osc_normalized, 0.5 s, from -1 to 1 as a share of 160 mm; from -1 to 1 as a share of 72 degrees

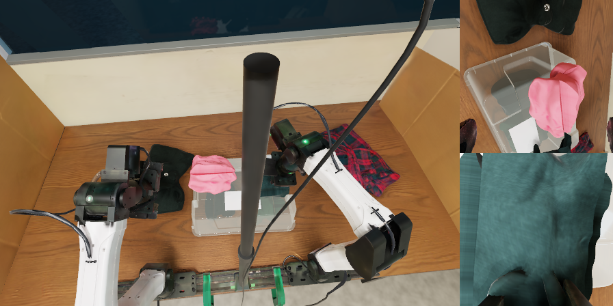R 262 -129 223, 21 17 -96, 98 -5 21, 33. L 208 218 323, 50 -10 -86, 84 -18 51, 92. Camera -110 26 925, 56 -3 -82, -8 -100 -3

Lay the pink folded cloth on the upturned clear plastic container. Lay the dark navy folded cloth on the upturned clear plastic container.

[-0.103, -0.082, 0.153, -0.011, 0.018, 0.014, 0.29, 0.000, 0.000, 0.000, 0.000, 0.000, 0.000, -1.00]
